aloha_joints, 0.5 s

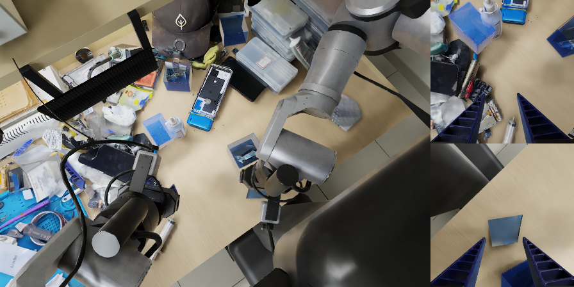R joints -83 -19 98 -115 -62 67 -108, 136 41 27, -13 12 -98, 65 76 1, 59. L joints -40 104 -71 -138 51 24 65, 271 253 121, 35 -35 -87, -71 -71 0, 51. Camera 144 183 732, 22 -15 -96, -55 -84 0
[-0.690, 1.822, -1.241, -2.405, 0.894, 0.425, 1.143, 0.50, -1.443, -0.328, 1.711, -2.006, -1.087, 1.174, -1.889, 0.57]

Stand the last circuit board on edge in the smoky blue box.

[-0.690, 1.822, -1.241, -2.405, 0.894, 0.425, 1.143, 0.49, -1.403, -0.307, 1.722, -1.959, -1.060, 1.180, -1.922, 0.58]
